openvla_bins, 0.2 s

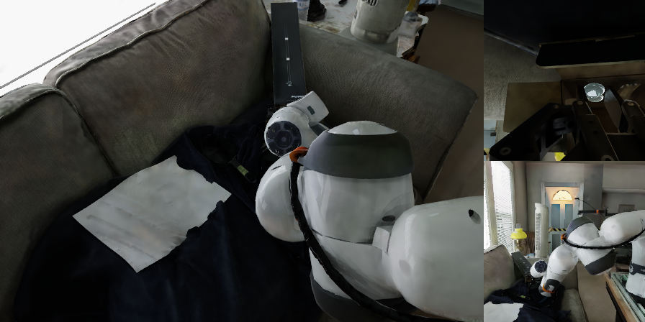R 146 -134 1056, 20 -26 94, -97 -18 16, 26. Camera 818, 0 -67 -74

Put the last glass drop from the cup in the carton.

128 130 123 128 128 128 102
